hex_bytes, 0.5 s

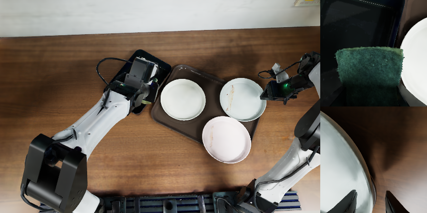R 424 750 327, -26 96 7, 96 25 8, 30. L -50 677 336, 15 84 52, 96 0 -28, 42. Camera 790, 0 93 36, 100 0 0

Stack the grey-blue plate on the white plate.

8017F880980B800805FFF800800800800800800FFF
